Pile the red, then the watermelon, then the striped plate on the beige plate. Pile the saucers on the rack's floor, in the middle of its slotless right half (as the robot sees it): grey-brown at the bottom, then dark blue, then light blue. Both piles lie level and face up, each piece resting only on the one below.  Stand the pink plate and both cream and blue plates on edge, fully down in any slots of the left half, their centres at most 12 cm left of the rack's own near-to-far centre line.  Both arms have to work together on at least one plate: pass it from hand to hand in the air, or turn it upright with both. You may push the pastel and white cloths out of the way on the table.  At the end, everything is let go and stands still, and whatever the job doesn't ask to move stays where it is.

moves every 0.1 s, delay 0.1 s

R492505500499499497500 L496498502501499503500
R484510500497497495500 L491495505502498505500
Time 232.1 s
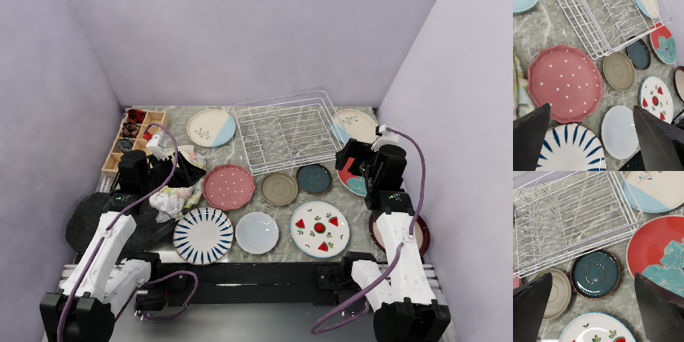C558 R575676374496537593597522495087 L456683364557536574577444468087

R472518498495496491495 L484491509503497510492
R468524498494496487495 L479485513505497513492
R477523498495498487500 L479483513506497512493
R481523497495500485487 L478484513507496513486
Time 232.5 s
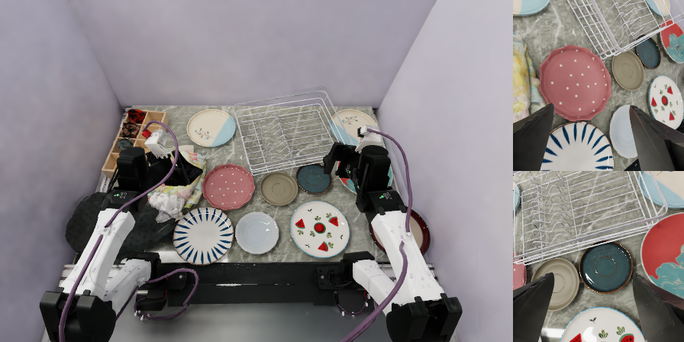C558 R564680373489541591599517504083 L453682366553540575581451469079

R482522497495501484487 L477486512506496514487
R474524496495499483490 L474483515507496516491
R483520497496500486500 L478484513506496513500
R486520497496501485487 L478485512506496513488
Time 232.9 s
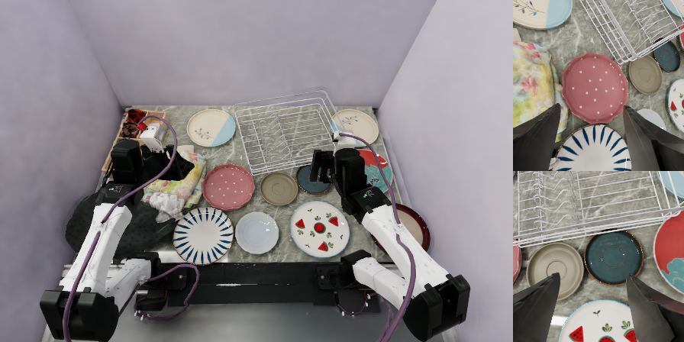C558 R553687372489547587599505510070 L447679369546542578587462469066

R485519497497501484487 L477485511506496514488
R474523495496498483491 L473482514506495516491
R481516497497499486500 L478483512506496513500
R484513499498500487487 L478484512506496513500
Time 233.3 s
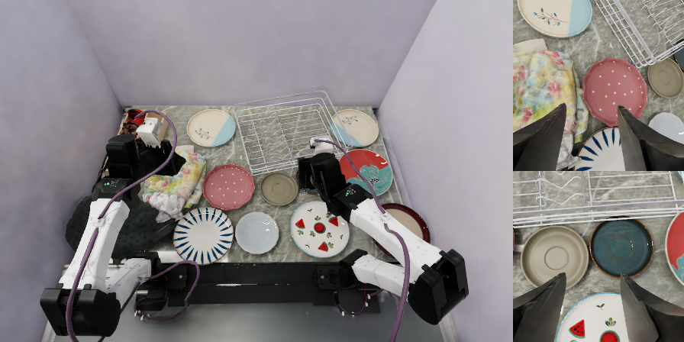C558 R545695370491554583598493516058 L442677372538544581592474470054

R482510500499500487487 L476485512506496514500
R471512499499498485491 L472482515506495516500
R476505500500498489500 L477483512506496512500
R476502503501500490487 L481484510506497511500
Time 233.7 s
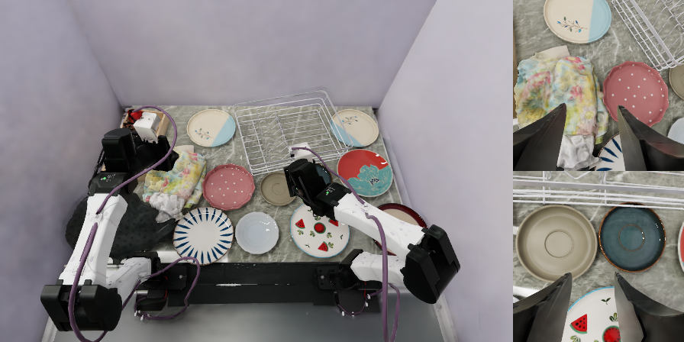C558 R537704367494561579595480523046 L437674375531545584595487472054

R476501503502500490487 L483486508505497510500
R466505502500498487491 L482484509505497510500
R474504501500499490500 L485484508505497507500
R476505501500500490500 L488487506504498505500
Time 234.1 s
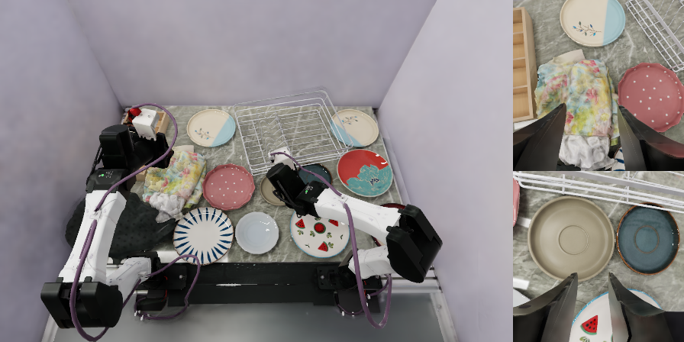C558 R528709366496565576591470530034 L433673377526545585596496473054

R476505502501500489500 L492489504503498503500
R466508501500498487500 L494489504503499502500
R474506500501498490500 L494489504503498501500
R476507499500499489500 L495489504503499501500
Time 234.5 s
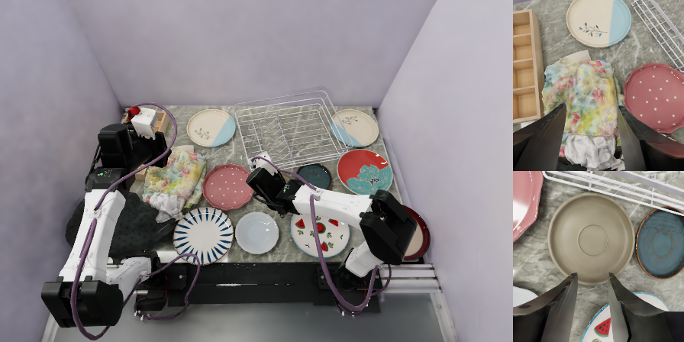C558 R518715365499568573585462536034 L432672377524545586596498474054

R476506500500499488500 L496490503503499501500
R466509501500497486500 L497494502
R475508499500498489500 L499498501
R481507497500498489500
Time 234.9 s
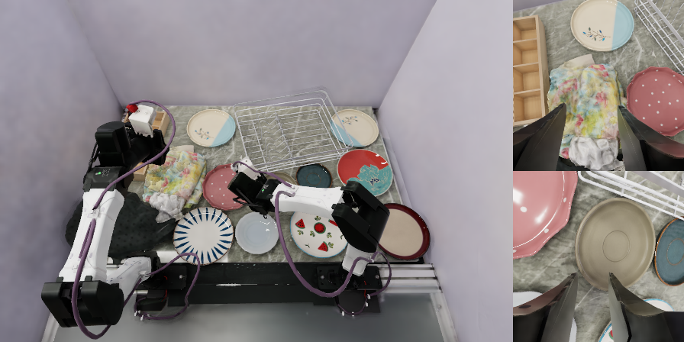C558 R509720365502571570579456542034 L431670378523544587597500475054

R485503499501499489500
R482499502502499491500
R491504503503500493500
R503505504503501494500
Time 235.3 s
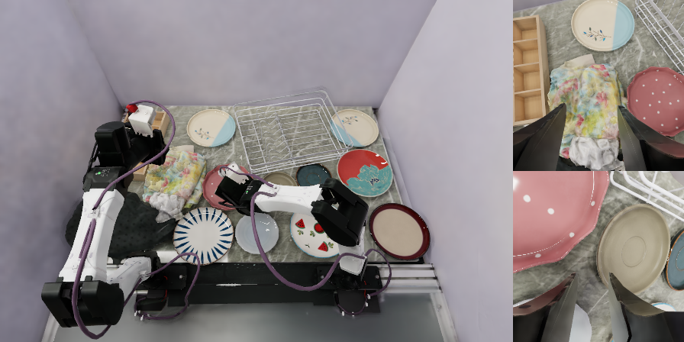C558 R502725363505573568574451546034 L431670378523544587597500475054

R509504507504502496500
R510504508504502497500
R510506507504502497500
R510506508504501497500
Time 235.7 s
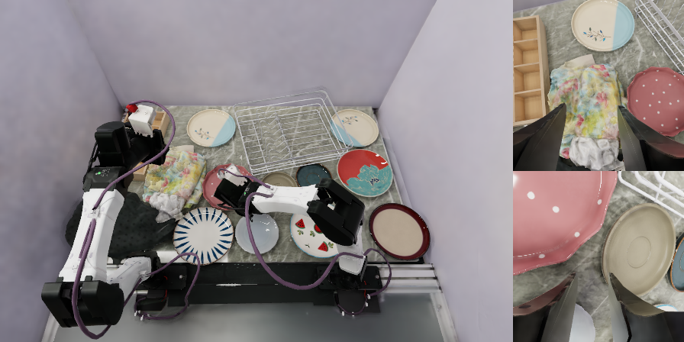C558 R503727363506573568573451547034 L431670378523544587597500475054

R508505509504501497500
R508506508504501497500
R507505508504501497500
R506504507504501497500
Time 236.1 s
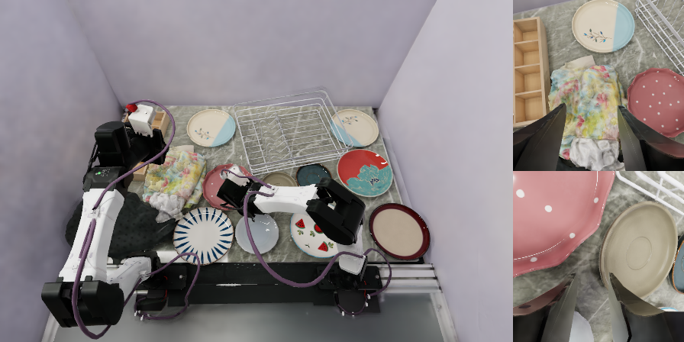C558 R504729364506573568574451546034 L431669378523543587597500475054

R506502506504500496500
R505501505504500496500
R505500505503500496500
R505500505503501496500
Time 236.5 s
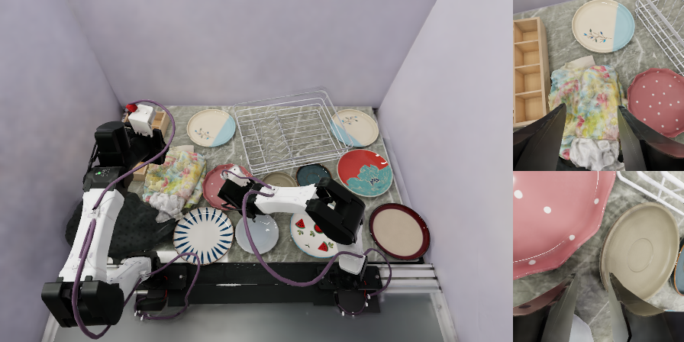C558 R504730365506573568574451546034 L431669378523543587597500475054

R505499505503501496500
R505499504503501497500
R504498504503501498500
R502498503
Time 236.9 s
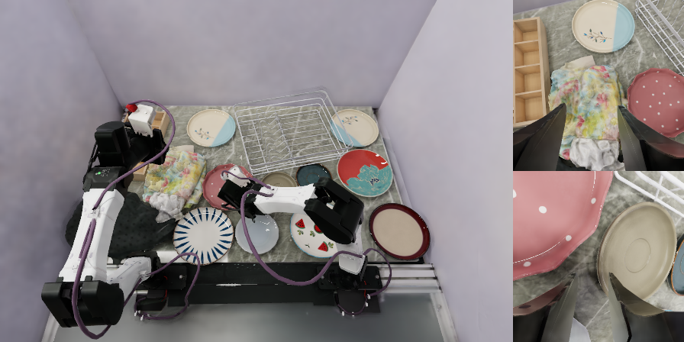C558 R505730365508571569573448545034 L431669378523543587597500475054

R501499501
hold
hold
hold
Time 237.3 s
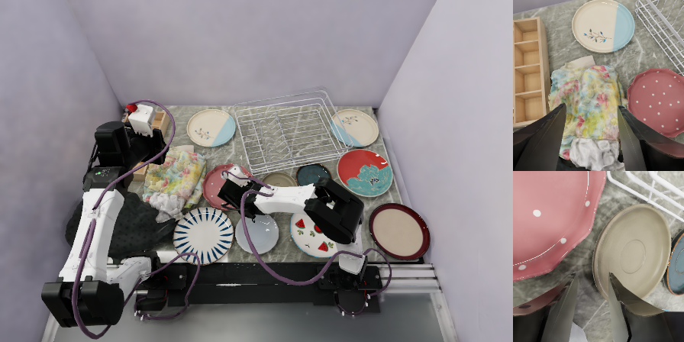C558 R506729366509570571572447544034 L431669378523543587597500475054

hold
R501503500
R503505501
R505508502
R505510504
R504509504
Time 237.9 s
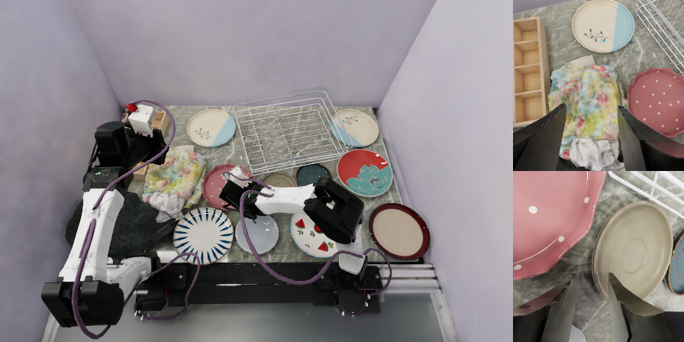C558 R507731366509570571572446544034 L431670378523543587597500475054

R502509504
R501509503
R500508503
R500507503
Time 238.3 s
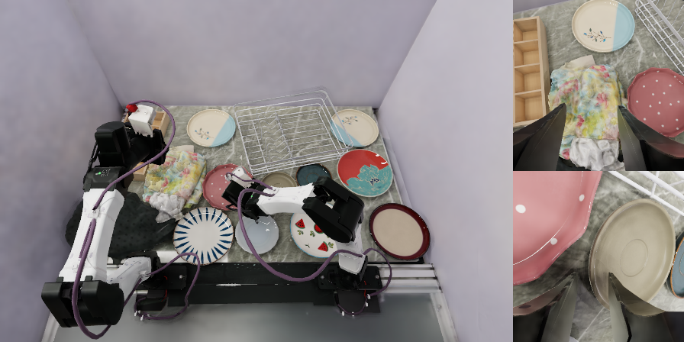C558 R509733367510570571572446543034 L431670378523543587597500475054

R501507502
R500506501499499500490
R501506500498499500490
R501506499497499499492
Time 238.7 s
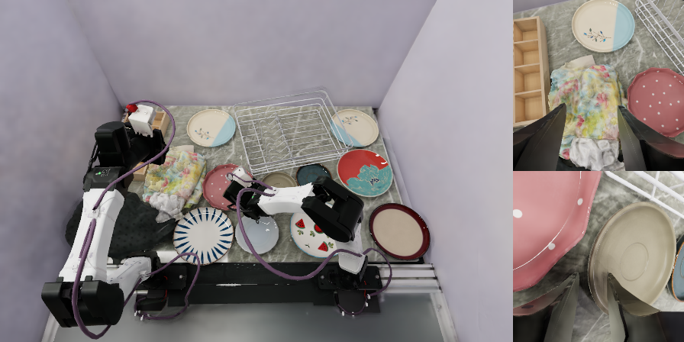C558 R509734368509569572573446542028 L431670378523543587597500475054

R500504499
R499504498
R499504498
R499504498498499500493
R499504498498499500494
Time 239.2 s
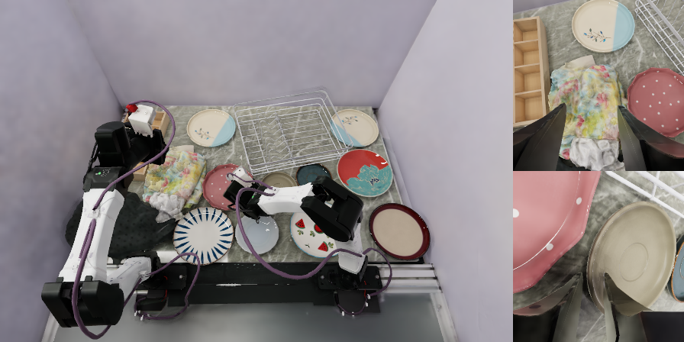C558 R510735368510569572572445543023 L431670378523543587597500475054

R499503498498499500495
R499502498
R499502498
R499502498
R499502498499500501495
R499502499499500501495
